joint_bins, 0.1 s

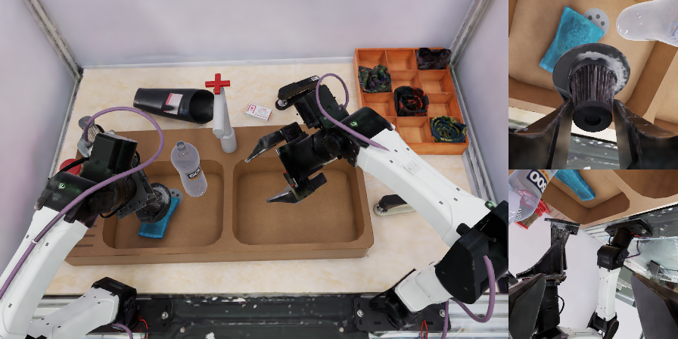R joints 37 84 79 -56 -25 95, 223 -14 243, 9 61 -78, -77 -45 -45, 86. L joints -21 55 59 -63 -13 -44, 206 240 193, 55 2 -84, 37 -90 22, 38. Camera -167 -31 964, 49 4 -87, 0 -100 -5

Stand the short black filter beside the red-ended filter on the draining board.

128 128 128 128 128 128 255 138 130 128 128 131 135 0
